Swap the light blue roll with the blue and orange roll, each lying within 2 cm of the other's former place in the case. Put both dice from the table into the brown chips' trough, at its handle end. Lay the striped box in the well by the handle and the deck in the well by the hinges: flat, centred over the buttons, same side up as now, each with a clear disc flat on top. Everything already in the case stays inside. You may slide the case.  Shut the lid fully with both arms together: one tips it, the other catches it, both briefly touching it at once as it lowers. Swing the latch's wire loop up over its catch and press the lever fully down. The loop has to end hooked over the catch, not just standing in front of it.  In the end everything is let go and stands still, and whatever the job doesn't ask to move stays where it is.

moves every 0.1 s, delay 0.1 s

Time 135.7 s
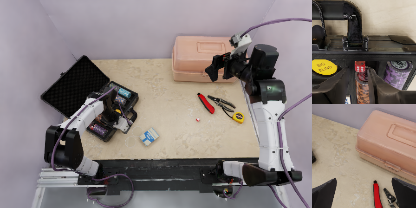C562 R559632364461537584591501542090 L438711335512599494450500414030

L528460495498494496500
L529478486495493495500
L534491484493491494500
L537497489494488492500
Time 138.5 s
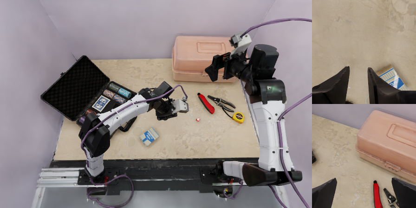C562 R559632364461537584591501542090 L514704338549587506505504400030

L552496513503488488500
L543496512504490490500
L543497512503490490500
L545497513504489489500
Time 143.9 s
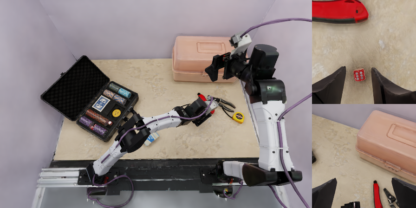C562 R559632364461537584591501542090 L561724345564568536549500413042

L497505498
L499502499
hold
hold
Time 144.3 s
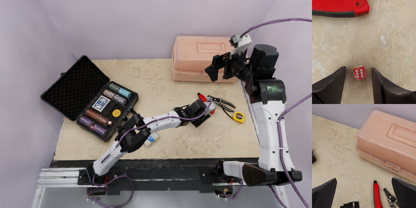C562 R559632364461537584591501542090 L560726344563569536550500413042

L500500499500500500460
L500500499500501500460
L500500499500501500473
L500499499500501500484
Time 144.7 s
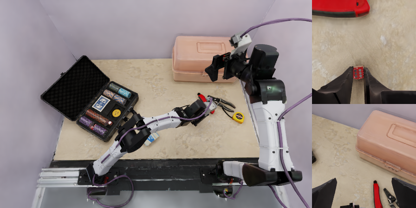C562 R559632364461537584591501542090 L560726344563569536550500413017

L500499499500500500484
L500499499500500500484
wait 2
L500477499
L500453500
L497434499
L496416500
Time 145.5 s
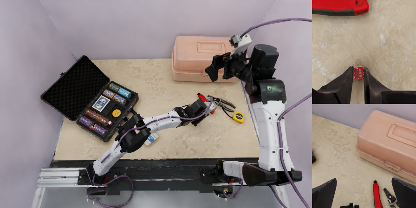C562 R559632364461537584591501542090 L560722344561571535550500413017

L495428500
L479441498501504500490
L465457496501508504490
L458469496500509506490
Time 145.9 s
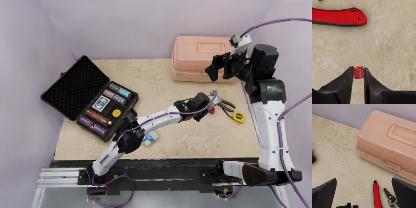C562 R559632364461537584591501542090 L558708343562570535548501412017

L452476496500511507490
L449479500501512507490
L445483499501513507490
L460481500501511504490
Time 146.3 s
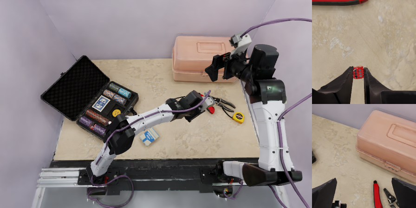C562 R559632364461537584591501542090 L545707341558576528540504408017

L461480498501511504490
L460481497501512504490
L451485494500514506490
L460484496500511504490
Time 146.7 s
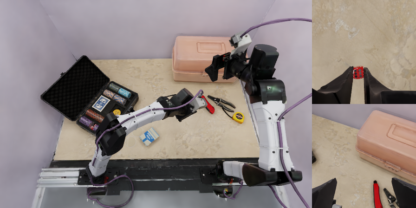C562 R559632364461537584591501542090 L534706340556580523531506405017

L460482498501511504490
L459484496501512505490
L450488492500514507490
L459487494499511505490
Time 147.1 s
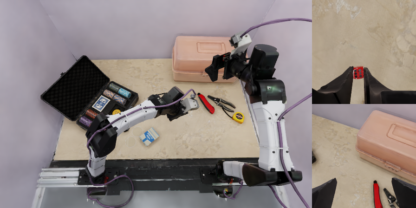C562 R559632364461537584591501542090 L523705339553583519522508403017

L458487494499512505490
L457488493499513505490
L449491489498514507490
L459490491498511505490
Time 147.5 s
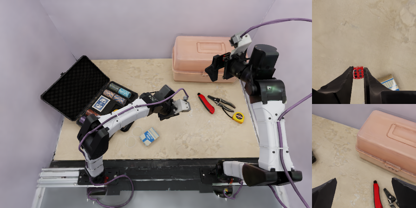C562 R559632364461537584591501542090 L511704338548586514512509401017

L459488491499512505490
L458490490499513505490
L449492488498514507490
L458491490497511505490
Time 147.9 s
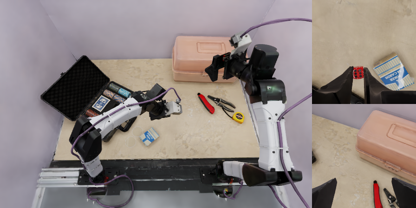C562 R559632364461537584591501542090 L500704337544589510502510401017

L458491490497511505490
L457492487497513505490
L449494485497514507490
L458493486497511505490
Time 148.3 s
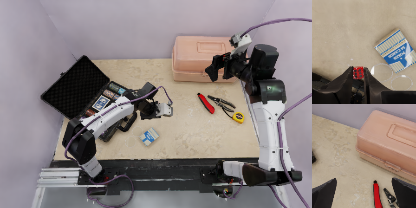C562 R559632364461537584591501542090 L488703337539592506493510401017

L459492486497512505490
L457494485497513506490
L449496484496514507490
L457495485496511506490
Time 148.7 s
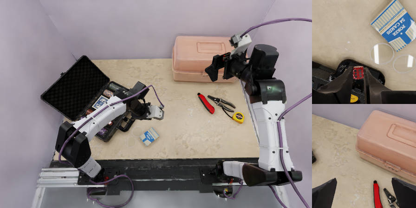C562 R559632364461537584591501542090 L476703336534594503483510402017

L457495485496512506490
L456497484496513507490
L447500483496513508490
L457499485496510507490
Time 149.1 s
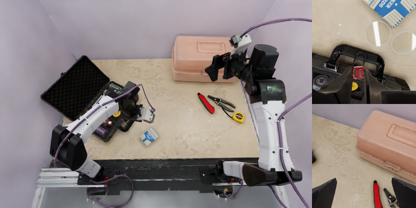C562 R559632364461537584591501542090 L465703334529596500473508404017

L457500485497512507490
L456502485497513508490
L451505484497513509490
L459502485497510508490
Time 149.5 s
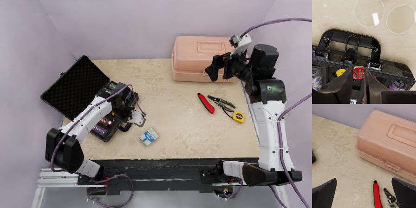C562 R559632364461537584591501542090 L454705333523597498465506407017

L466500486497510507490
L470500486496510506490
L470501486496508505490
L471501485495507505490
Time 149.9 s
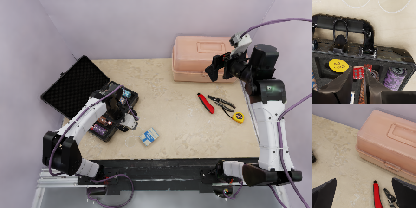C562 R559632364461537584591501542090 L446707333517598497457505410017

L476500485496506504490
L480498485496505504490
L482498485496504503490
L482498486496504503490
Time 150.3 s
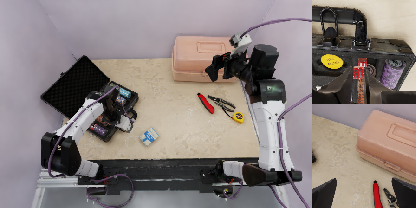C562 R559632364461537584591501542090 L442708332514599497453504412017

L482498486495503503490
L482499486495503503490
L486498486495503503490
L488498485495502502490
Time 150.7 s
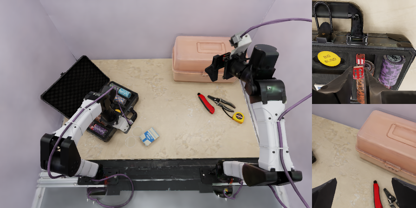C562 R559632364461537584591501542090 L439708332512599497451503413017

L491496485495501501490
L492496486495501501490
L492496486495500501490
L492496486495500501490
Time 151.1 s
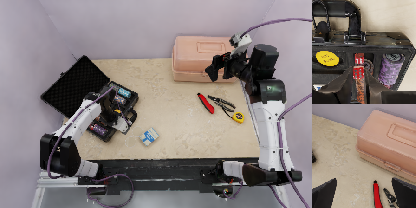C562 R559632364461537584591501542090 L438708332512599496449503414017

L493496487495500501490
L495497489496500501490
L498499492497500501490
L499500496
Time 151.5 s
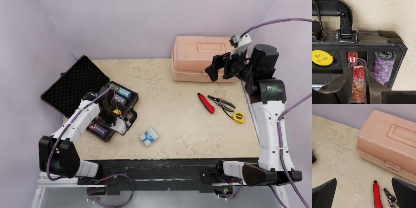C562 R559632364461537584591501542090 L436707329511599493449499414017

hold
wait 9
L500506501
L499511501
L498515501
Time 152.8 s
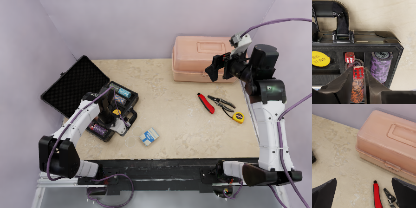C562 R559632364461537584591501542090 L436708328511599491449498414017

L498512502
L499510504
L499510505
L499511504
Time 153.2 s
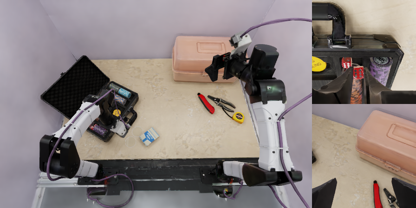C562 R559632364461537584591501542090 L436712328511599492450498414017

L499511503
L500510504
L500510505
L500508504
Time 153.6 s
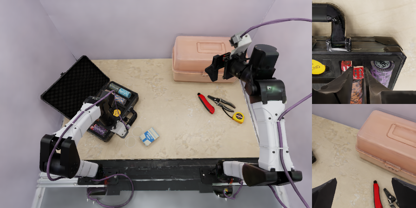C562 R559632364461537584591501542090 L436713328511599493450499413017

L500508503
L500507502
L500506502
L500506501
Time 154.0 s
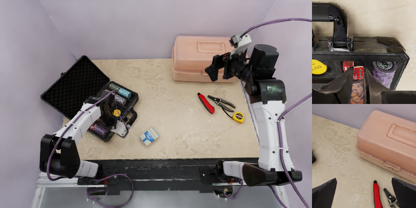C562 R559632364461537584591501542090 L436714329511599494450500413017

L500506501
L499505501
L499504500
hold
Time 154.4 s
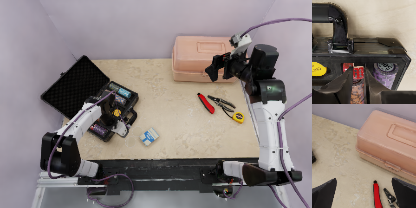C562 R559632364461537584591501542090 L436715329511599492450499413017

hold
hold
hold
L500500500500499500514
L500500500500499500510
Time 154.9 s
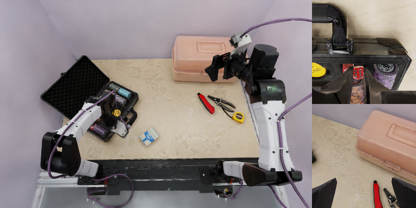C562 R559632364461537584591501542090 L436715329511599492450499414017

L500500500500499500509
hold
hold
hold
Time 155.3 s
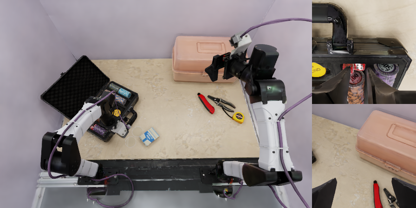C562 R559632364461537584591501542090 L436715329511599493450499414027

L501478500
L501456500
L511449498500494496500
L520451496500488493500
L532470486498481490500
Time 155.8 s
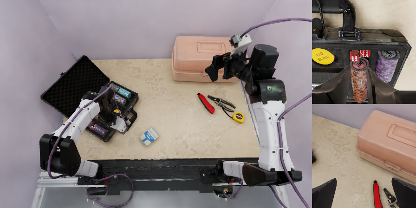C562 R559632364461537584591501542090 L436705332512599496454502411027

L543482481497477486500
L551488483499475484500
L553490487500472482500
L554492490501471482500
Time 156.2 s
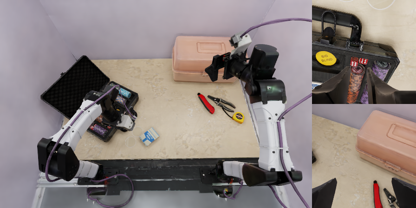C562 R559632364461537584591501542090 L447702327522598497472503404027

L555494493501470481500
L557495494502470481500
L558495495502470480500
L557495497503470479500
